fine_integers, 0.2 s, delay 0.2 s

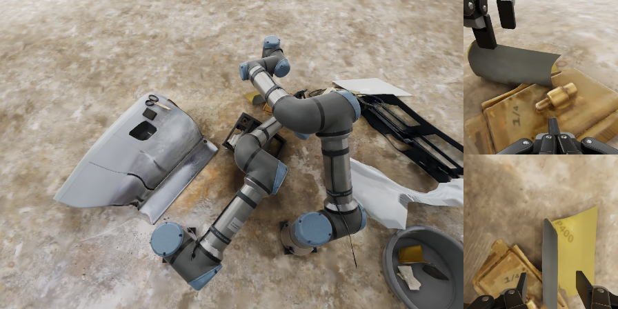R 791 -199 97, -1 0 -100, 94 33 0, 58. L 744 -312 28, 69 45 -57, 55 -84 1, 0. Camera -118 36 1047, 47 -3 -88, -6 -100 0
79138,-19899,9688,-18144,-25578,28,5832,74367,-31158,2823,-24632,-7380,-12967,4

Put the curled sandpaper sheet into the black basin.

79345,-19958,6692,-18156,-25593,43,3985,74304,-31083,2549,-24664,-7329,-12874,0
